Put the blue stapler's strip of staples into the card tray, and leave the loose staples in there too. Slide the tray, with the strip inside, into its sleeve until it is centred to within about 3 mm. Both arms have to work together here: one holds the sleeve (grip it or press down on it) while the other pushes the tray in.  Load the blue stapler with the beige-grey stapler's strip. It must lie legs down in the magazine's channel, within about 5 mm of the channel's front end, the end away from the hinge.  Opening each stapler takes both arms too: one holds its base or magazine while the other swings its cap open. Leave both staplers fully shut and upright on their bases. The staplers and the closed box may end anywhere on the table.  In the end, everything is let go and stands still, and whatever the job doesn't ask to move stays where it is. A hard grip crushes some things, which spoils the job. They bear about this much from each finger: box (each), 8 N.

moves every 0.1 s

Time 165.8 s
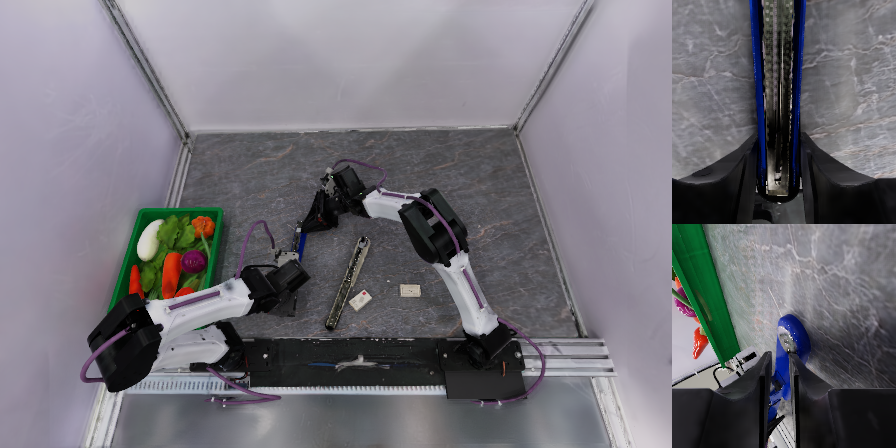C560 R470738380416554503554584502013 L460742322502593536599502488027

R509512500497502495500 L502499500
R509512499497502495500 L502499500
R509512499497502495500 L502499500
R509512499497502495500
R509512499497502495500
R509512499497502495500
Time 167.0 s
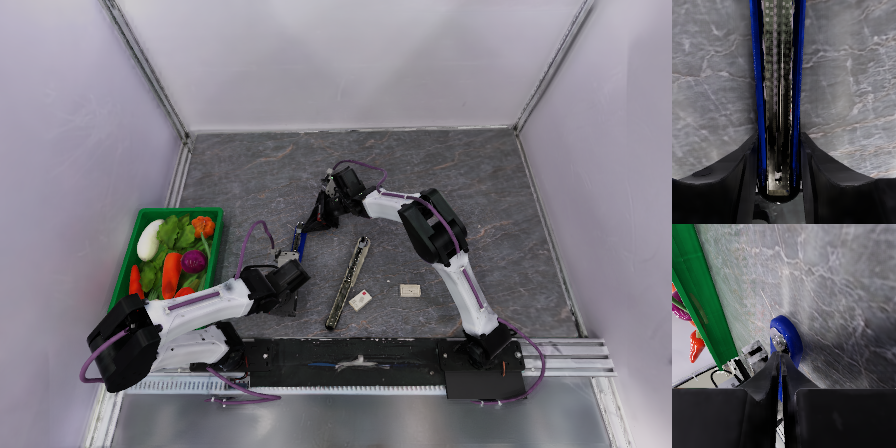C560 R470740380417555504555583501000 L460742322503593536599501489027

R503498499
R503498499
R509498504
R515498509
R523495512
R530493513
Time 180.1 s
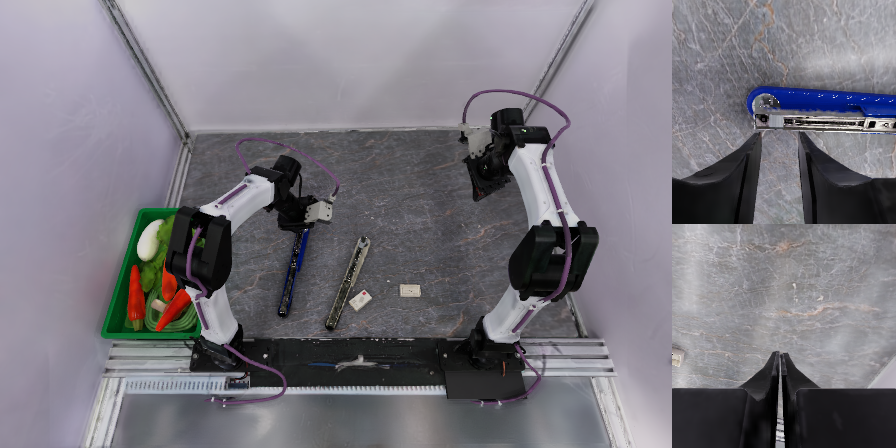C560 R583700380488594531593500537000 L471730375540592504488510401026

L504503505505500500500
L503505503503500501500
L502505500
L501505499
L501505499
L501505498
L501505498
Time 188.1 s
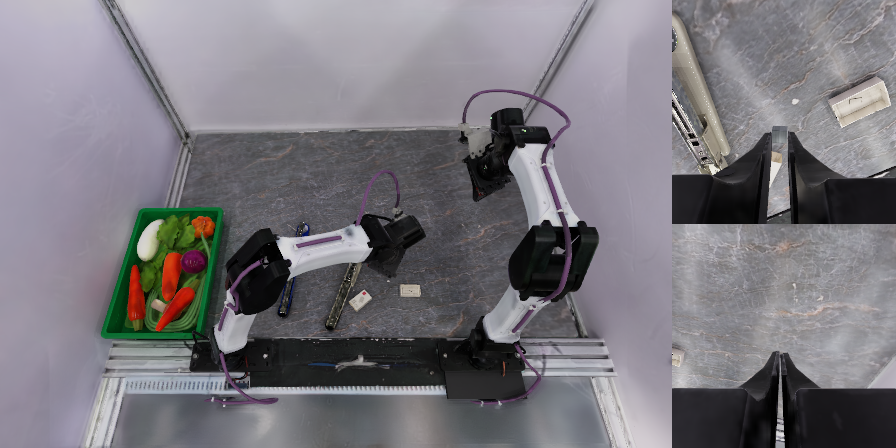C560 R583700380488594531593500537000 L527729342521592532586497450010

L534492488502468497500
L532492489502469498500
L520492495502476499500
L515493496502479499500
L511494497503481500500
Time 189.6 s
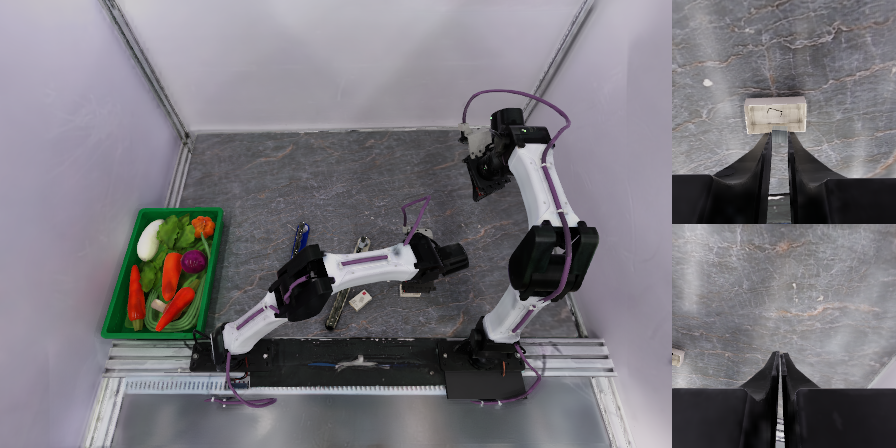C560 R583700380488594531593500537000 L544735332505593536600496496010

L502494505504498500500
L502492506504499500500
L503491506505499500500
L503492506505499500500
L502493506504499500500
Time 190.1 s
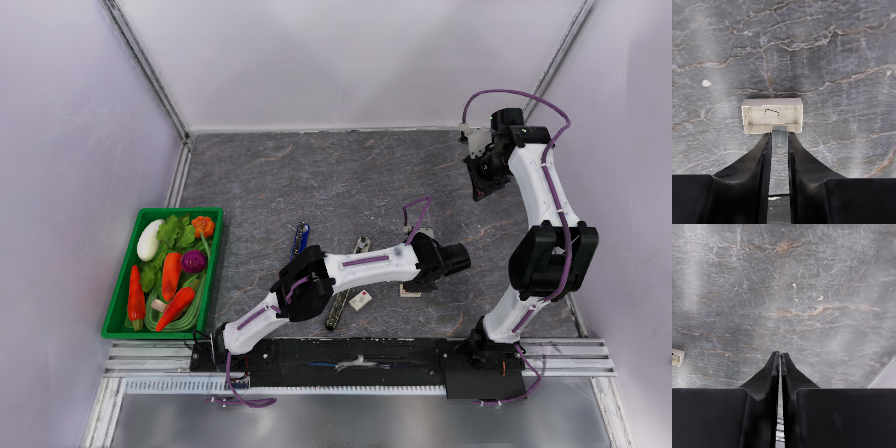C560 R583700380488594531593500537000 L545734333504593538600496498010

L500497504
L499499503
L499501502
hold
hold
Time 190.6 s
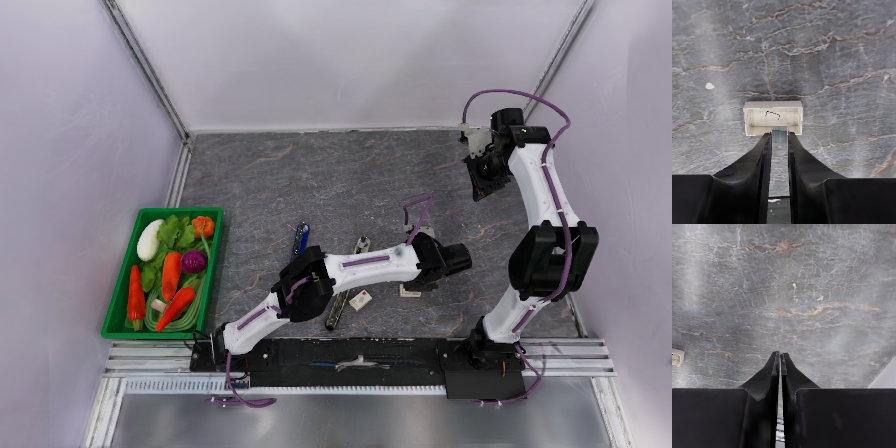C560 R583700380488594531593500537000 L545733334503592539600497498010

hold
L499506499
L498511499
L498513499
L498514499
L500512499499501500500
L501510500
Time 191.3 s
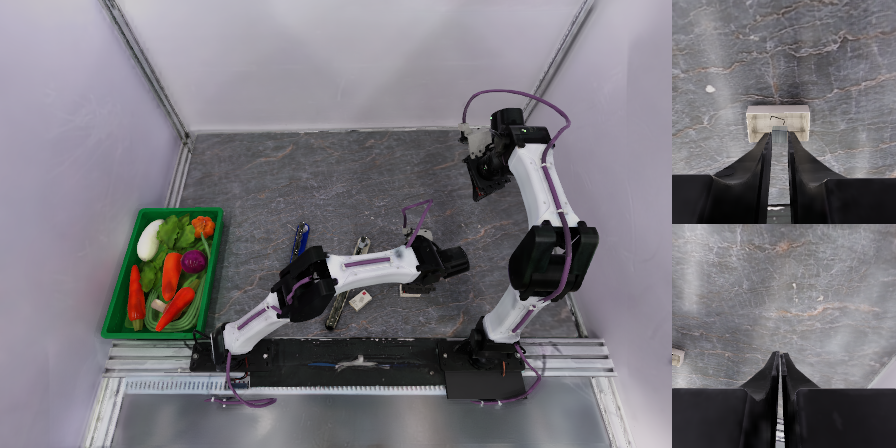C560 R583700380488594531593500537000 L544736333502592539600498498010

L500511499
L499514498498501501500
L498515498
L499513498
L499510498
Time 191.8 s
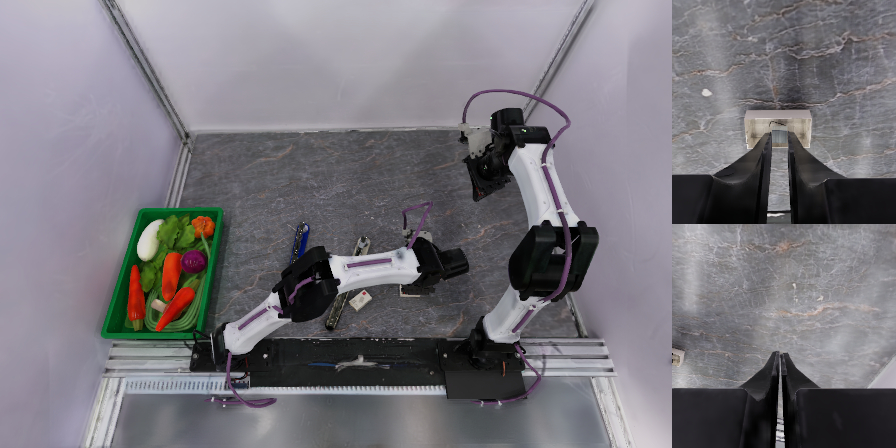C560 R583700380488594531593500537000 L544739333502592539600499498010

L499507498499501501506
L499507498499501501506
L499506498499501501505
L499506499
L499504499
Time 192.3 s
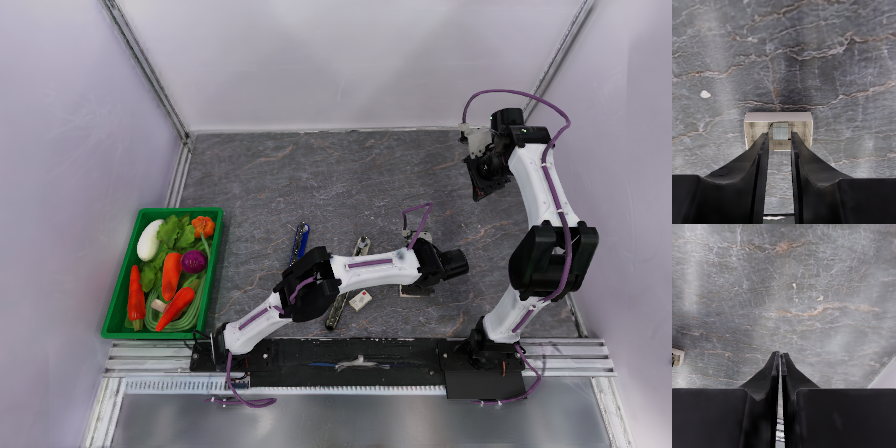C560 R583700380488594531593500537000 L543740333501592539600500498014

L500503499
L500503499
L500502499
L500502499
hold
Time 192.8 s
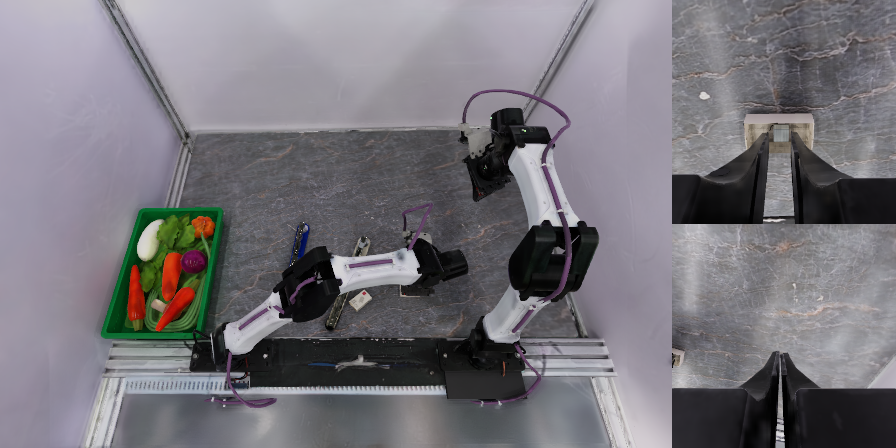C560 R583700380488594531593500537000 L543740333501592539600500498014

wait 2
L501494500500500498500
L503488501501500497500
L505474501502500493500
L507459502503500490500
L507453503503501489513
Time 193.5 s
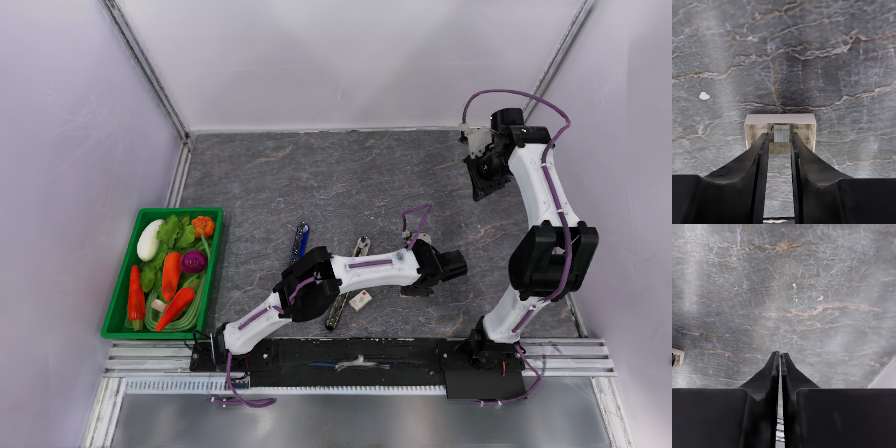C560 R583700380488594531593500537000 L543741333501592538600500497014

L508446504504502488513
L504452508504508489509
L499464511504514493500
L493474514504520496500
L492478518505523497500
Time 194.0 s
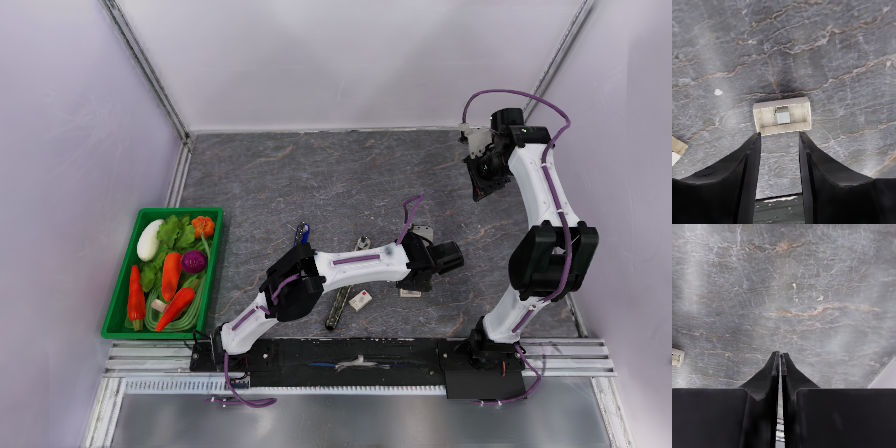C560 R583700380488594531593500537000 L542732334511591539599496484027

L492478520505525496500
L495475520505527495500
L498473520506528494500
L498473520506529494500
L497474519506529495500
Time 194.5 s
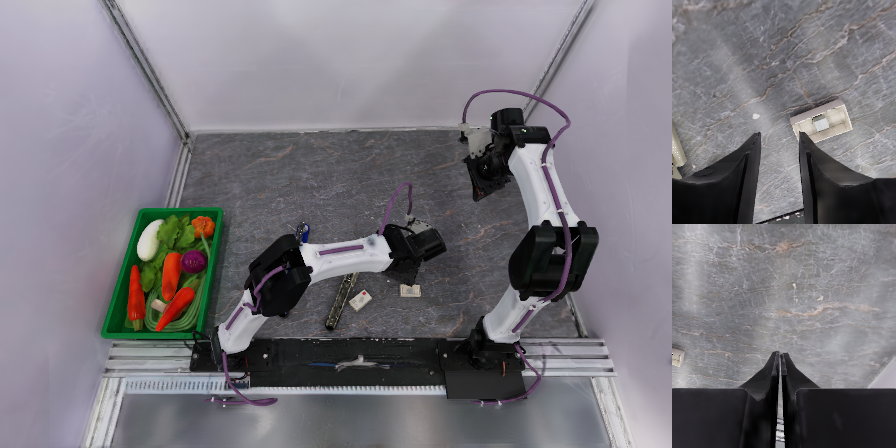C560 R583700380488594531593500537000 L536732340519591536589499455027

L497475519506529495500
L497475519506529495500
L497476519506529495500
L496476519506529495500
L496476519506529495500
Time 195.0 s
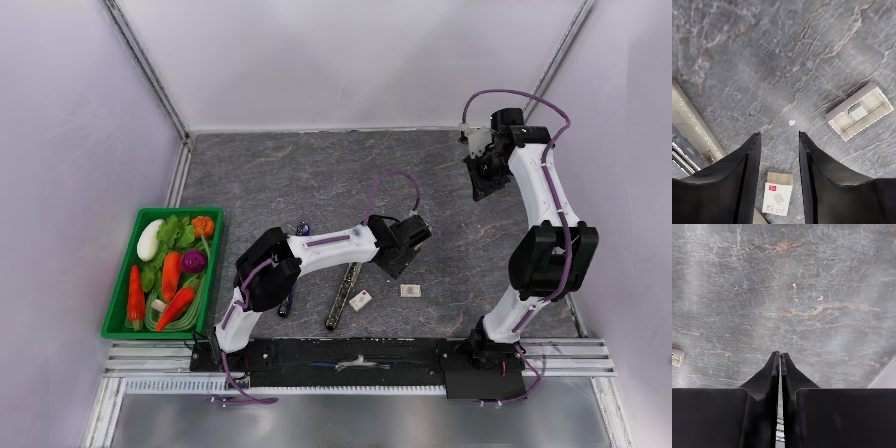C560 R583700380488594531593500537000 L532732345527591530572502431027

L496476518506529495500
L496475518506529495500
L496475517506530495500
L495476517506530495500
L494477516506530495500
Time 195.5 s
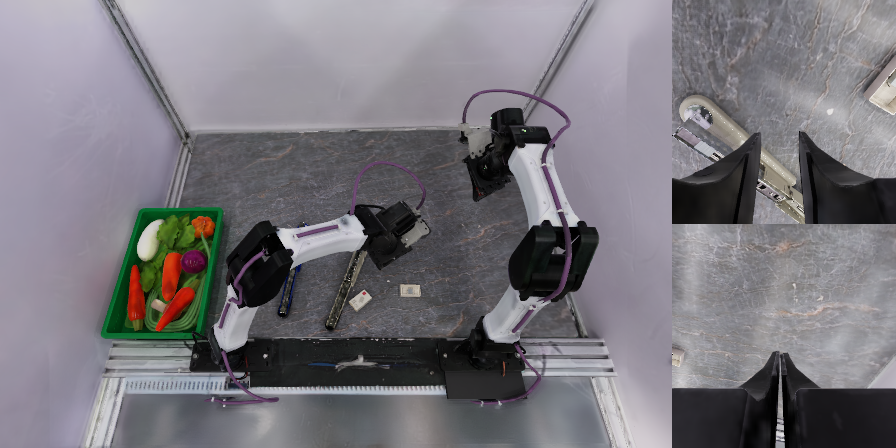C560 R583700380488594531593500537000 L526731351534592522544505410027

L494477516506530495500
L494477515506530495500
L494477515506529495500
L493478513505528496500
L491479511504527497500
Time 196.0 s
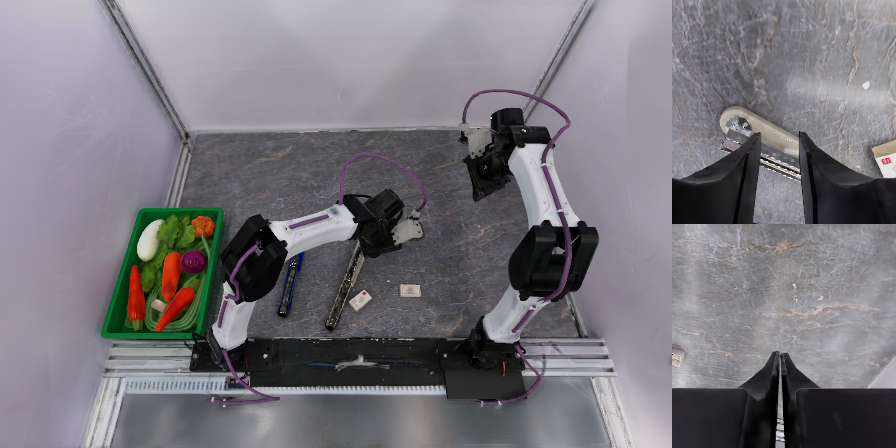C560 R583700380488594531593500537000 L522731357538591513513509401027

L492479509504526497500
L493479509503524497500
L495478509503522496500
L497478509503521496500
L499481509503519496500
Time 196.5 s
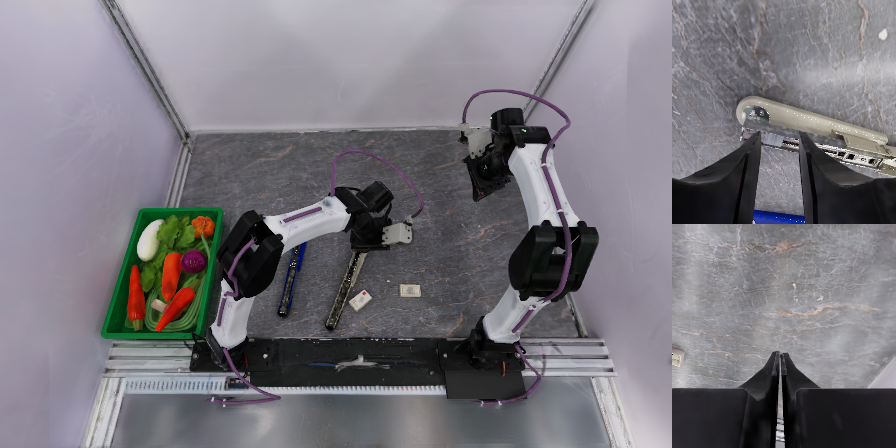C560 R583700380488594531593500537000 L517731360538592505488511401027

L500485508502517496500
L501489506501514496500
L502490504500510496500
L503492504500509497500
L502494504499508497500
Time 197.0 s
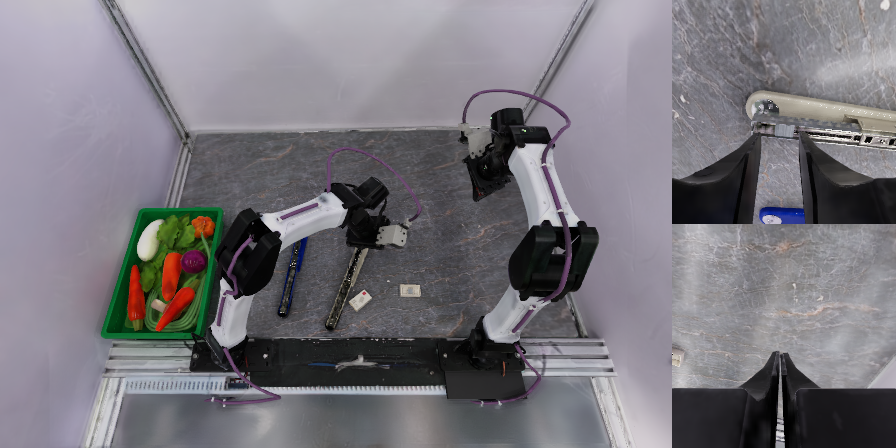C560 R583700380488594531593500537000 L516731361538592502473513404027

L501497505499509498500
L500497505499508498500
L502495505499506497500
L504492503499504496500
L506490502499502496500
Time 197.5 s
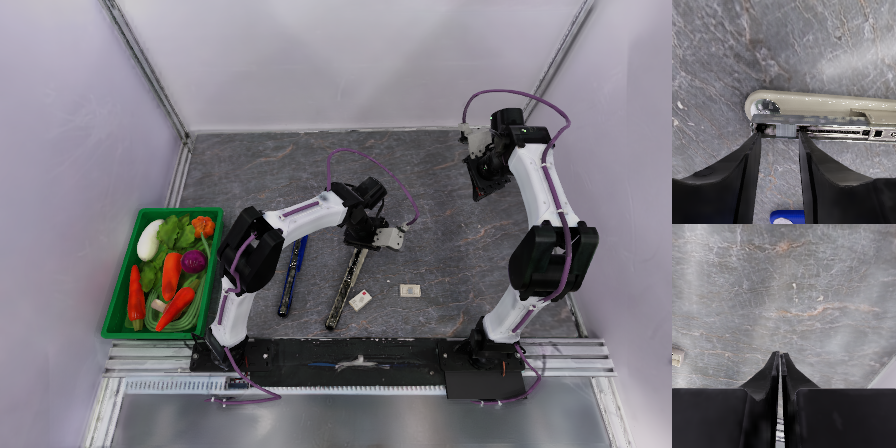C560 R583700380488594531593500537000 L514733362537593499466512407027

L505490502498501496500
L505490502498500496500
L505490502498500496500
L504491502499500497500
L503494500
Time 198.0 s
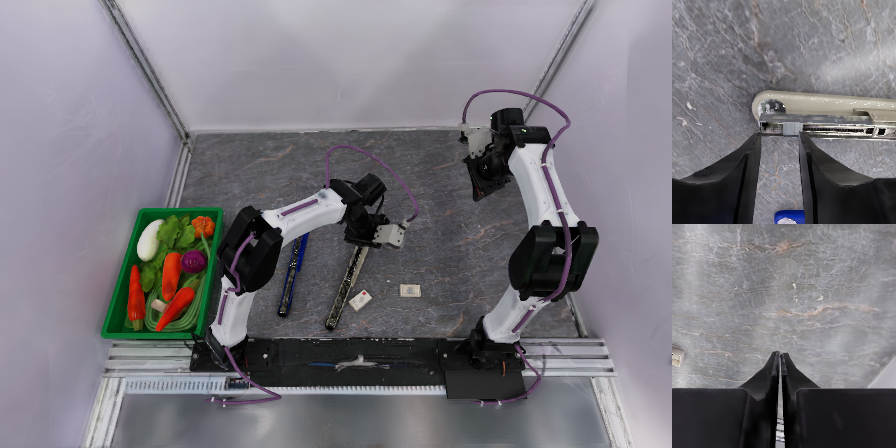C560 R583700380488594531593500537000 L515731363539592498466512407027

L502497499
L501499499
hold
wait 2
L500496500
L500493500
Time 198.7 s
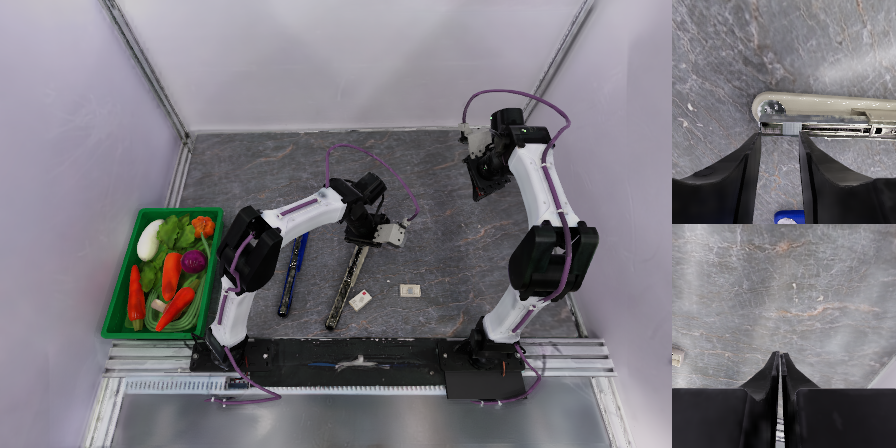C560 R583700380488594531593500537000 L516730363540592497466512407027

L502494503498500500506
L503495506496500500506
L504498508494501501505
L502503507492501502500
L498510502492501504500
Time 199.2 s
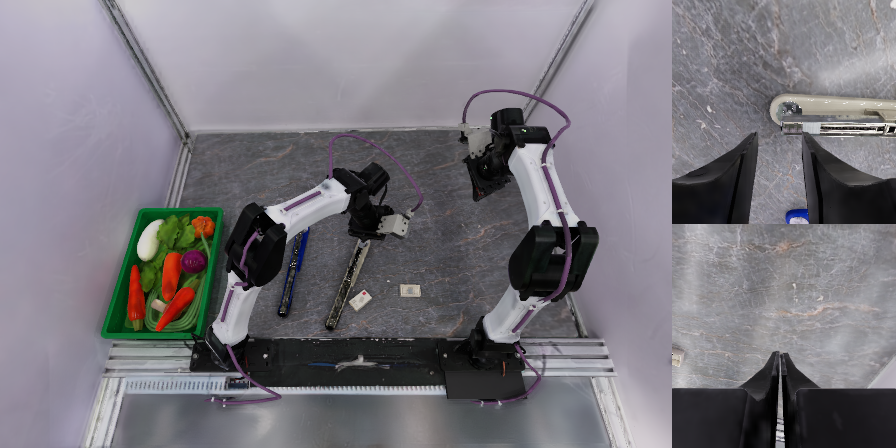C560 R583700380488594531593500537000 L518727366541591495466510406032

L495515496492501505500
L494512493494501504500
L495508494496501503500
L497506496
L498507498498500501500
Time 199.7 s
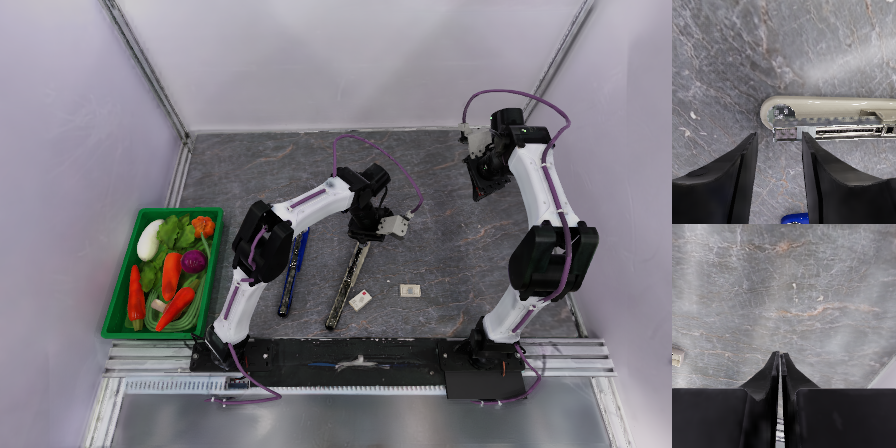C560 R583700380488594531593500537000 L517731366537592489465503406032

L498510498
L497512498497500502500
L497511498498500502500
L498509498
L498505499
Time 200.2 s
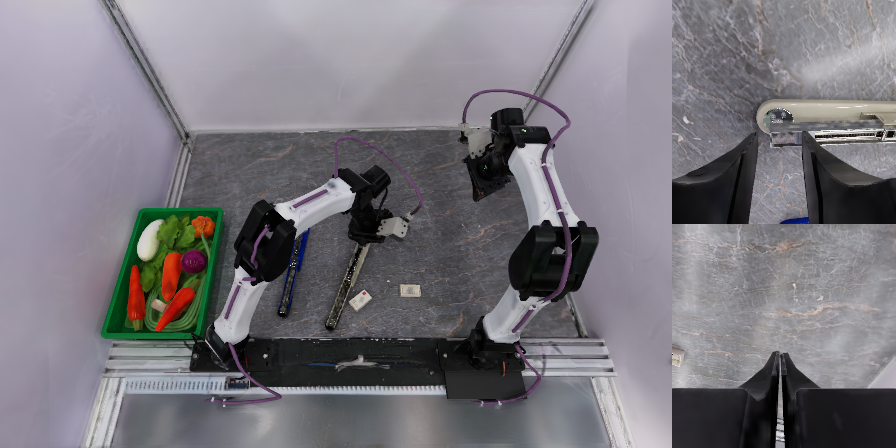C560 R583700380488594531593500537000 L517733365536592487465501406032

L498504499
L499504501
L499504502
L500504504
L501503506
L501503507
L500503507
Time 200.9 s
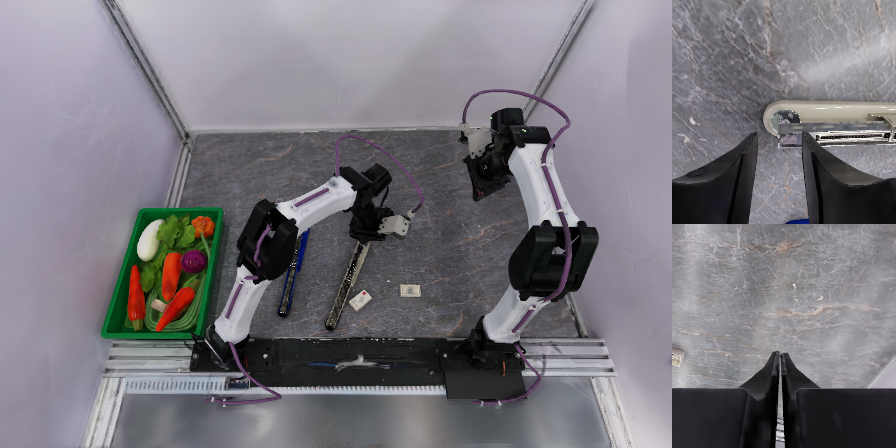C560 R583700380488594531593500537000 L518733367536592487465501406032

L499503504
L498503502
L498503500
L498503500
L498500500
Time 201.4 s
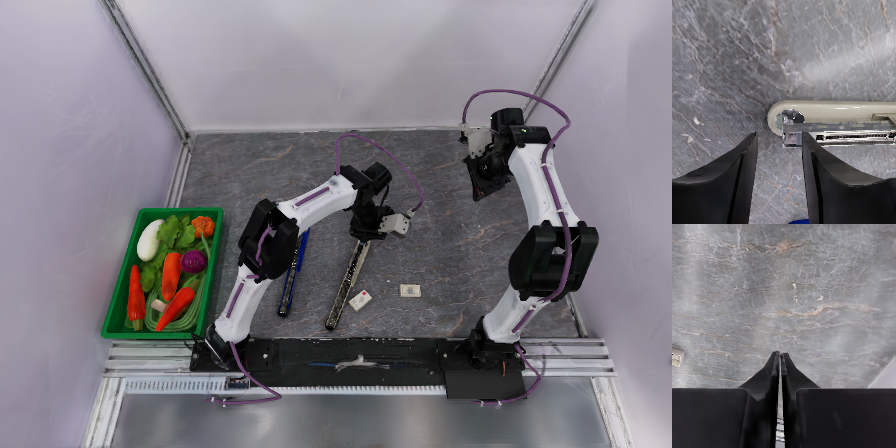C560 R583700380488594531593500537000 L518733368536592487465501406032

L498496500
L498487500
L498478500
L498481499
L497488498
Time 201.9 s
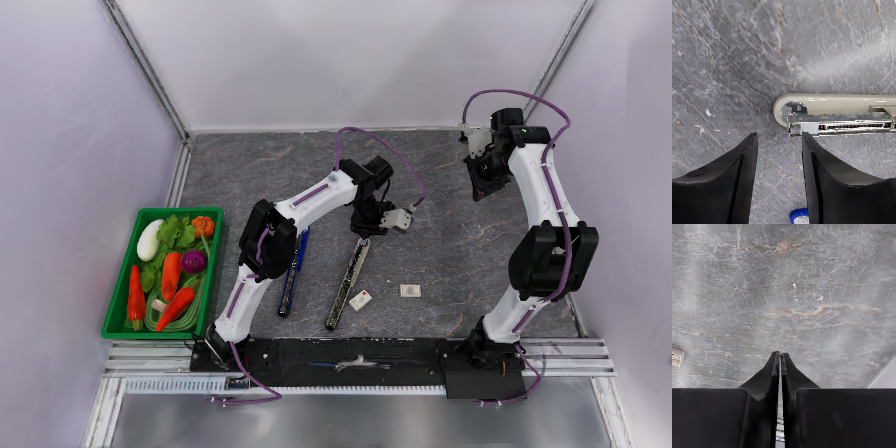C560 R583700380488594531593500537000 L519729368537592488465501406032

L494497492502500499495
L494499488506500497495
L494498486510500494500
L500488490514500492500
L506480498517499490500
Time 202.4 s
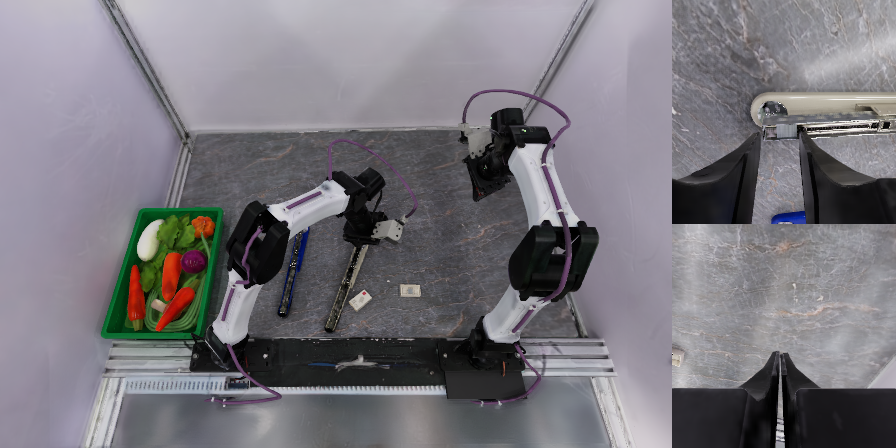C560 R583700380488594531593500537000 L514733363536592488465501406028

L508486501513499493500
L507495502508498496500
L505499504505498498500
L502501503504498499500
L501501501503498500500
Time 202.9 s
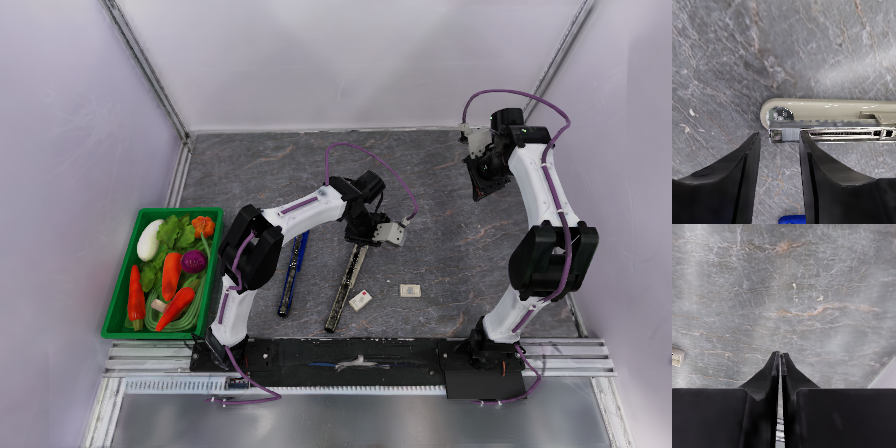C560 R583700380488594531593500537000 L516730363541591494464511407028

L500501500503498501500
L500500499503498501500
L500500500503498501500
L499500500503498501500
L499500500502498500500
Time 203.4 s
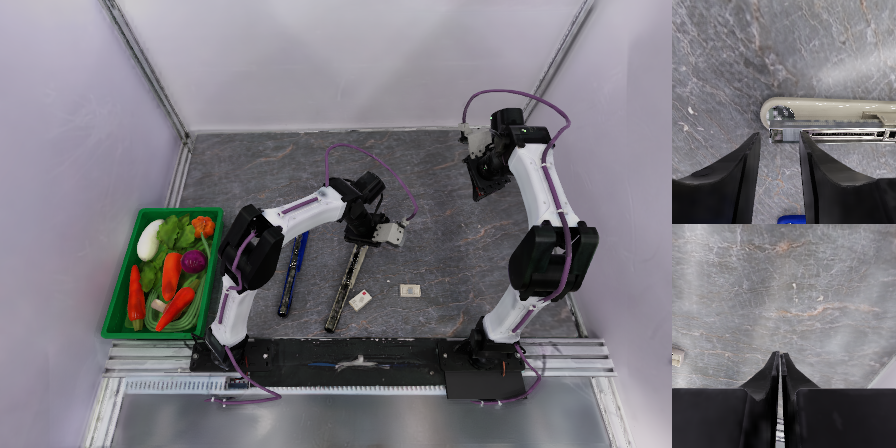C560 R583700380488594531593500537000 L516732363540591496465511407028

hold
L502495500
L502493501
L502493501
L501493501
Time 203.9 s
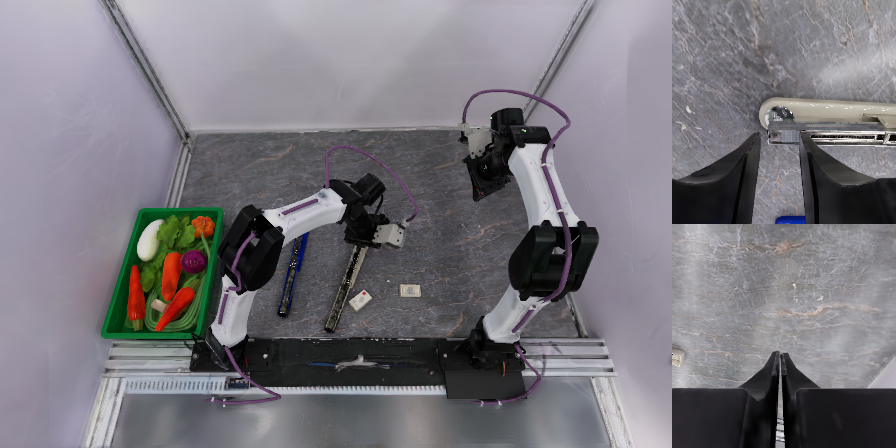C560 R583700380488594531593500537000 L516732363540591497466512407028

L500495500
hold
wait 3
L500497499
L500491499
L499492498
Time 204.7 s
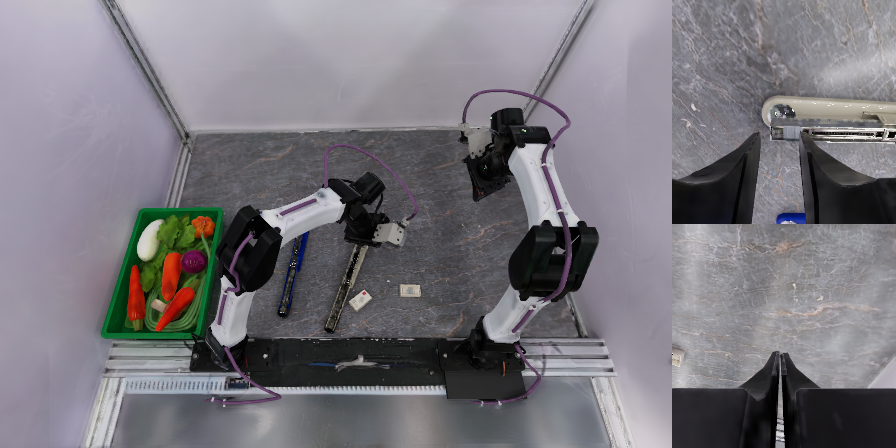C560 R583700380488594531593500537000 L516731363541591497466513407028

L498492497501499500500
L499491497502498498500
L498492496502498498500
L499499496
L500506499500499501500
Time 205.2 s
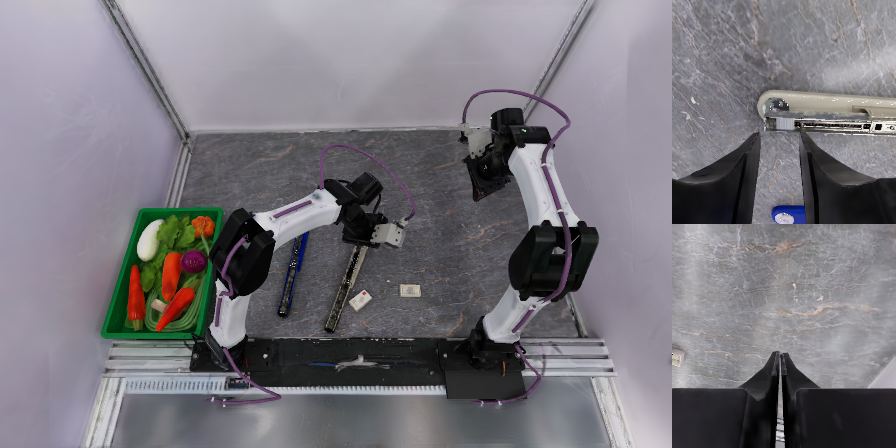C560 R583700380488594531593500537000 L515728362542591499467514407028

L500511500
L500511500
L500511501
L500511500
L500510500
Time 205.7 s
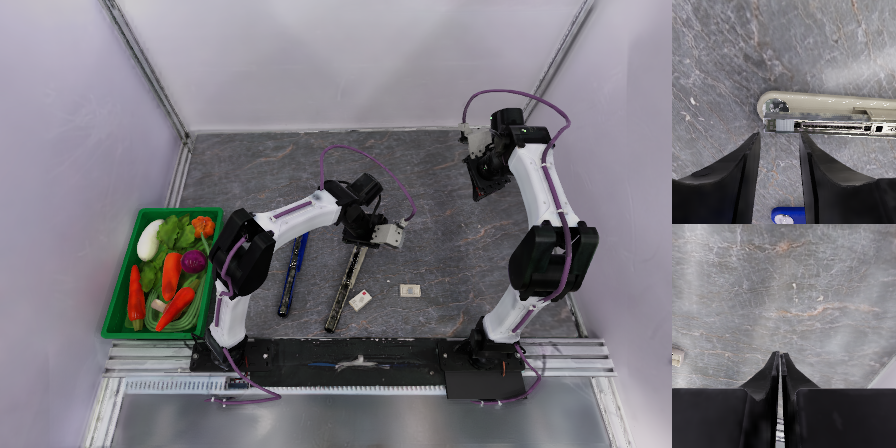C560 R583700380488594531593500537000 L515728362543591499467515407028

L500510500
L500510500
L500509500
L499509500
L499509499498500502500
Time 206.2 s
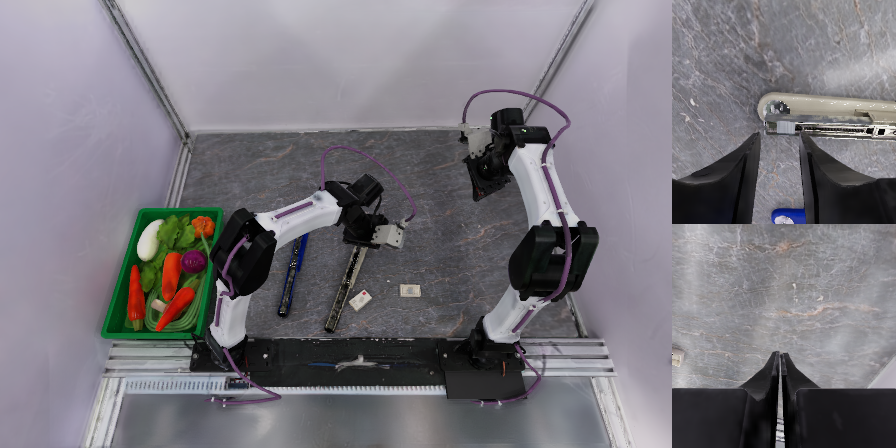C560 R583700380488594531593500537000 L515729362542591500467515407028

L499507499
L499503500
hold
L500497500
L500497500
L500497500
L500497500
L500497500
L500497500
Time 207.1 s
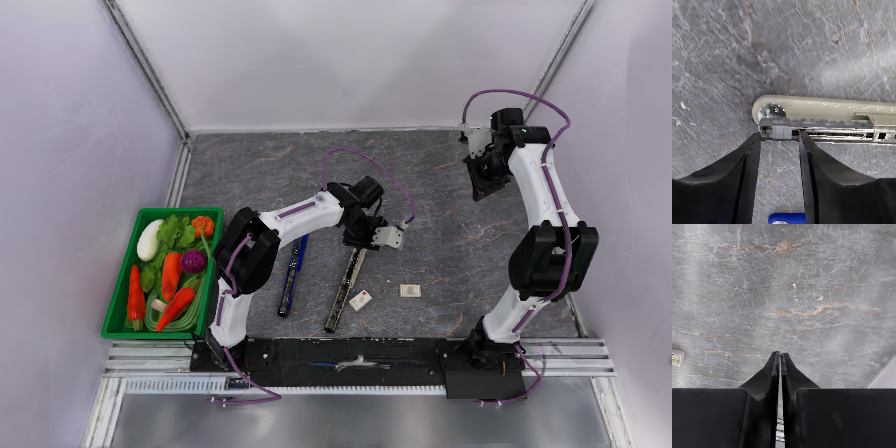C560 R583700380488594531593500537000 L515731362541591498467513406028

L501497500
L501497500
L502497501
L502497501
L502497502
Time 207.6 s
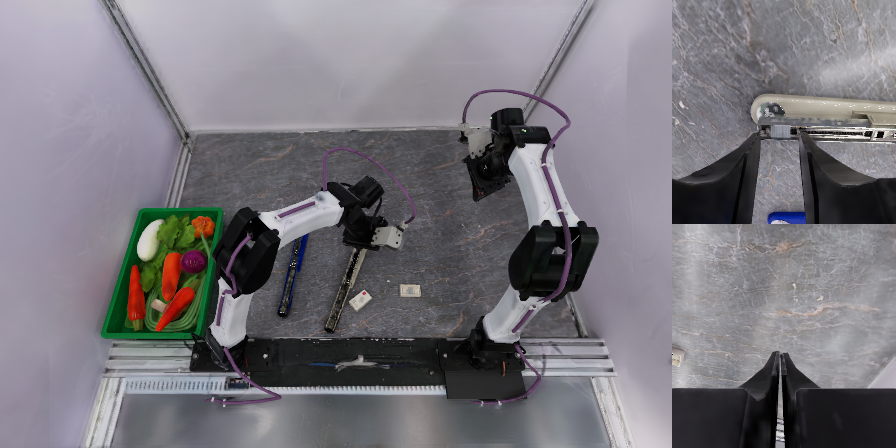C560 R583700380488594531593500537000 L514731361540592498467512406028

L502498501
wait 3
L500502500499500500500
L499505499
L499508499498500501500
L499511498498500502500
L499511498
L499510497
L499508498498500502491
